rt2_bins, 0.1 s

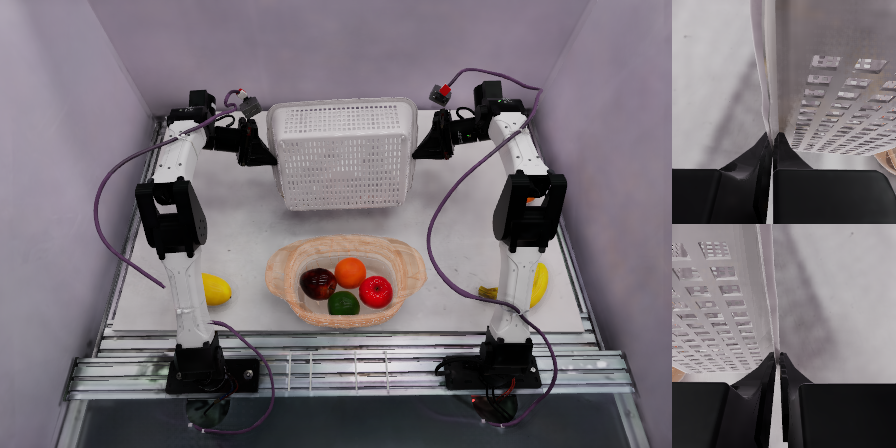R 486 -170 166, 15 92 -36, 89 -28 -35, 4. L 485 183 155, 15 -92 -38, -88 -29 37, 4. Camera -172 19 959, 50 1 -86, -1 -100 -2

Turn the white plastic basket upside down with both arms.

0 128 128 123 128 141 123 255 128 128 123 128 142 133 255
